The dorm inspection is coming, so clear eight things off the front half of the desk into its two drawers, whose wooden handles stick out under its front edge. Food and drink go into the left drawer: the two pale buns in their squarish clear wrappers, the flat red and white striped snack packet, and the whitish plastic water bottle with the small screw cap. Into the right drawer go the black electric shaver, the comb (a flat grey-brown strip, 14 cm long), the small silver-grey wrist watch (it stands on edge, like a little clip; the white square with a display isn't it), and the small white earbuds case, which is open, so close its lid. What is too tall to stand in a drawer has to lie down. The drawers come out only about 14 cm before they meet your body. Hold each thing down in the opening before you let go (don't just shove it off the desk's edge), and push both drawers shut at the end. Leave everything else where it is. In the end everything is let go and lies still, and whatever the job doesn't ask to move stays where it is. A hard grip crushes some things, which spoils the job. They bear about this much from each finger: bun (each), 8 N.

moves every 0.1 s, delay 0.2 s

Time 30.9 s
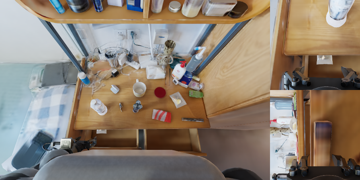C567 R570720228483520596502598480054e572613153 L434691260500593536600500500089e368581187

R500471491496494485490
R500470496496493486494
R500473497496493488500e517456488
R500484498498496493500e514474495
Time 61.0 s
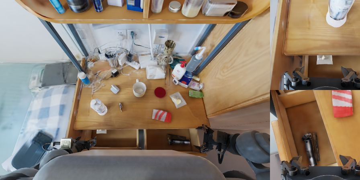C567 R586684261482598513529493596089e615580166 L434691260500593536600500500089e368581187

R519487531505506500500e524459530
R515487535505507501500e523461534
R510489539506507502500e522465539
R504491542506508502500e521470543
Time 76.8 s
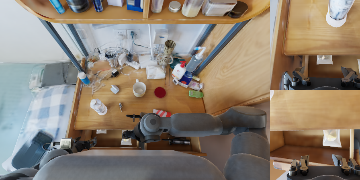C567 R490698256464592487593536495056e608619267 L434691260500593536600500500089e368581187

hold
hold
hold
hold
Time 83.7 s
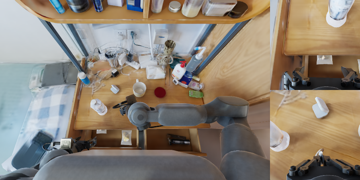C567 R484693303470590532589514543008e596621277 L434691260500593536600500500089e368581187

R519492502503514509500e524520449
R530491504504516509500e528517438
R542490506505517507500e530511433
R551490506506516504500e529503434
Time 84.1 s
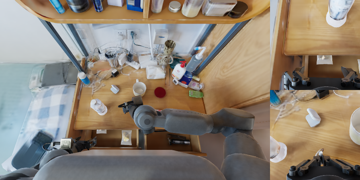C567 R488689307467584542593521531008e602626264 L434691260500593536600500500089e368581187

R551490504506514502500e526497442
R544493501505511500500e521493455
R529496499503506499500e513494472
R512500497e506497487
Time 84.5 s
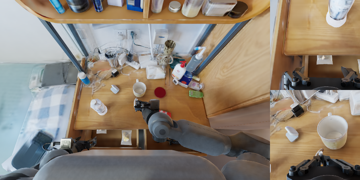C567 R506683311473577557596524513008e612627242 L434691260500593536600500500089e368581187

R503501497
R499501498
hold
hold
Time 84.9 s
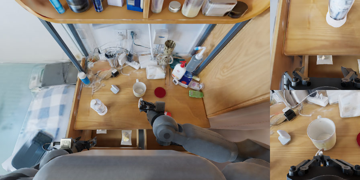C567 R512683311476577559597523510008e615626236 L434691260500593536600500500089e368581187

R501501498501499500500e502498499
R507505494502496497500e509490500
R516512486503493493500e518478502
R525516479504489489500e526467504
R534519471505486487500e532455502
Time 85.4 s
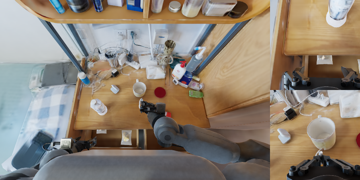C567 R513684310475576560597520514008e618623235 L434691260500593536600500500089e368581187

R544521463504484486500e535445500
R553523453501483485500e534437496
R559521447500483484500e530433493
R561518441498484485500e525431489
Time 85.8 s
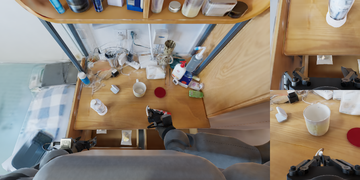C567 R525690298475575561594503535008e629606236 L434691260500593536600500500089e368581187

R561513437495486487500e519431486
R558508437494488489500e514434483
R551503441493490491500e508440482
R542500447493493493500e504451484
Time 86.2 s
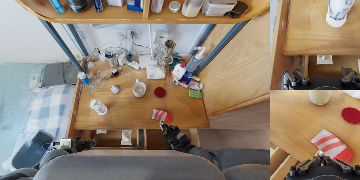C567 R546695275475581553582489556008e638581232 L434691260500593536600500500089e368581187

R532498457494496494500e501463487
R520499472496498496500e500478491
R508498491e500491495
R502499500
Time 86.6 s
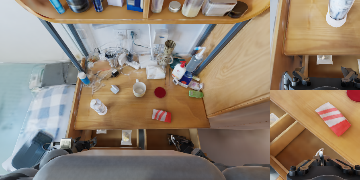C567 R560695255478587543575487565008e640563226 L434691260500593536600500500089e368581187

hold
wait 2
R500515500
R499530500
R499531500
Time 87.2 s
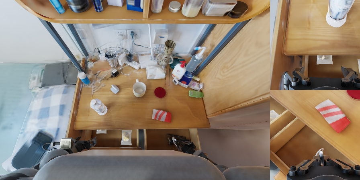C567 R561696255478587544575487564008e640563226 L434691260500593536600500500089e368581187

R496531501
R497535502
R496539503
R496524502
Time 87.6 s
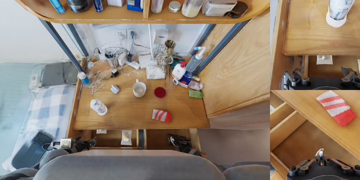C567 R561708256478587544575486564008e639574230 L434691260500593536600500500089e368581187

R495522506
R495528511
R493535516
R493521512
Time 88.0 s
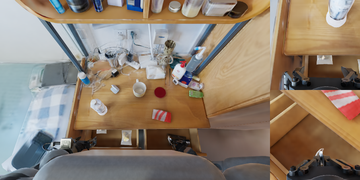C567 R560721258479588543575487564008e637586235 L434691260500593536600500500089e368581187

R492520513
R492526516
R490531523
R492519516
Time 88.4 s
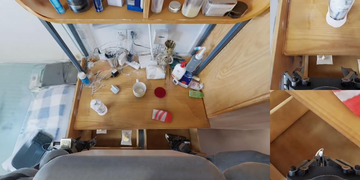C567 R558729262479588543575487564008e634594238 L434691260500593536600500500089e368581187

R493520515
R493527516
R494520515
R495510508
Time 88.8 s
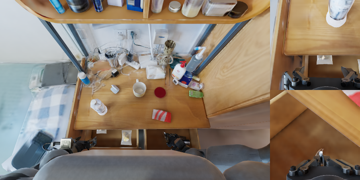C567 R556739268478588543575487565008e631601241 L434691260500593536600500500089e368581187

R498506502
R499504501500500500526
R499502500500500500526
R500501500500500500520
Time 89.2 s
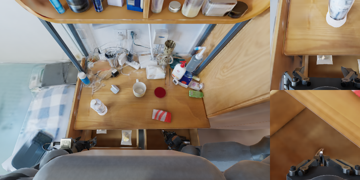C567 R555743271478587544575486565011e628605243 L434691260500593536600500500089e368581187

R500501500500500500505
hold
hold
hold
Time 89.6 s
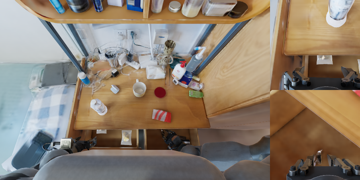C567 R555743271478587544575486565033e629605243 L434691260500593536600500500089e368581187

R501493495
R503485491
R509471481
R513462474
R515456470
R515454471
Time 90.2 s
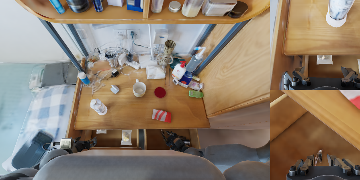C567 R556733266477587544575487565033e632598240 L434691260500593536600500500089e368581187

R514451478499501499537
R512449484499501499537
R508451495499501499526
R506455502500501499508
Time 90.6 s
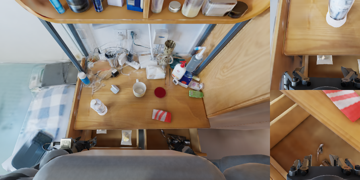C567 R559717258477587544575487565053e637584234 L434691260500593536600500500089e368581187

R504472505
R504490503
R502499501
hold
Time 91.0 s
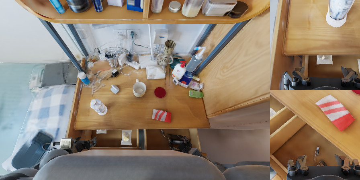C567 R560703257478587544575487564070e640571229 L434691260500593536600500500089e368581187

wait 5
L502500502501501500500e500501499
L508500507503503498500e502505498
L518501513505505495500e505510496
L527502519507508494500e507517494
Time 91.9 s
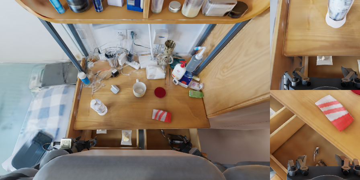C567 R560703257478587544575486564070e640570229 L435690261501593538600499499089e369582187

L536501524508510492500e510524494
L545499525509513490500e512528494
L551497526510516490500e513532496
L558497523510518489500e515537499
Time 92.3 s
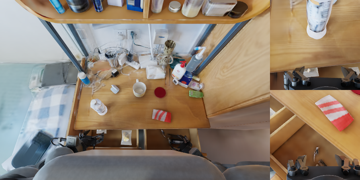C567 R560703257478587544575486564070e640570229 L448690269516587546598490485089e372589185

L564495520511520489500e517540503
L567494515510522490500e519542507
L569493509509523492500e520544512
L568493505509524493500e521544517
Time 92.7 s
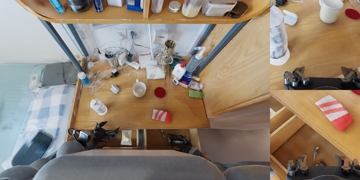C567 R560703257478587544575486564070e640570229 L473687278543575550587480455089e378603185

L567494499508526494500e521542521
L560495496507525496500e521539525
L554496493507524498500e521536527
L547498491506523500500e520531528
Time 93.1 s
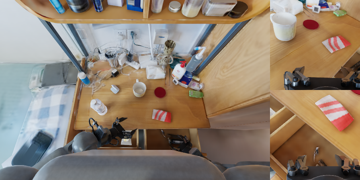C567 R560703257478587544575486564070e640570229 L501684278566564539563480425089e386620192

L540500491505520501500e518527528
L531500492505517501500e515521526
L524501492503514502500e512516522
L516502495502510502500e510512518
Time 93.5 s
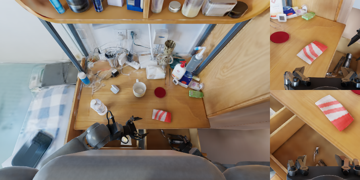C567 R560703257478587544575486564070e640570229 L521683273577561520533488407089e394633203

L510501498502506501500e506507511
L504501499e502503504
hold
hold
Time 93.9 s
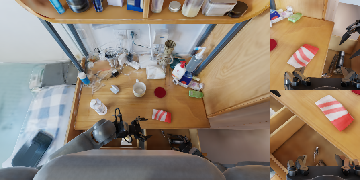C567 R560703257478587544575486564070e640570229 L525684272577562514525491404089e397636208

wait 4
L502502503500501500500e503503503
L510507510502505500500e512510512
L519513521504510500500e524519525
L525517529504514501500e534524537
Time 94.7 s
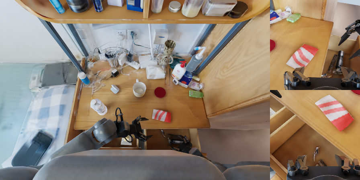C567 R560703257478587544575486564070e640570229 L526684272577562512522491403089e400638210

L527519534505517503500e541524547
L528518534505519505500e545520553
L524516532504519507500e545513555
L518512528503517508500e541507550
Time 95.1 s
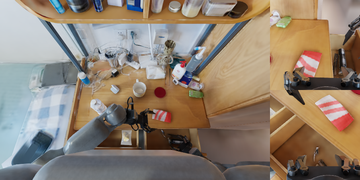C567 R560703257478587544575486564070e640570229 L538691284576565496496498400089e415647227

L512508522502514507500e533502541
L507505513501509505500e520500526
L502503506500503502500e508499511
hold
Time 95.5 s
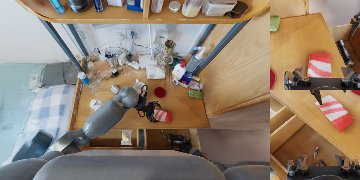C567 R560703257478587544575486564070e640570229 L544694292568572485478500403089e428649242

hold
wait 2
L501502500
L501504500
L502505499
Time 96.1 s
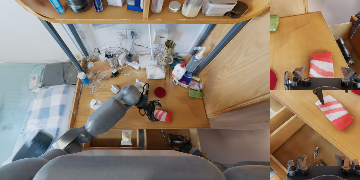C567 R560703257478587544575486564070e640570229 L544695293567572484476500403089e429649245

L504505498e496498506
L504505498e496497507
L501505500
L501505500
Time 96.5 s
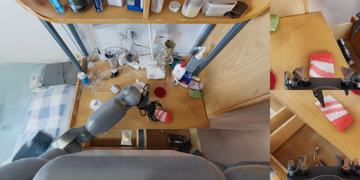C567 R560703257478587544575486564070e640570229 L545696292568572483476500403089e429649245

L502504500
L503504500
L504504499
L504504499e498498505
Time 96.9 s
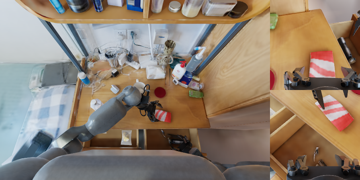C567 R560703257478587544575486564070e640570229 L546699293567572484476500403089e429648247

L503504499e498498506
L501505500
L501506500
L502505500
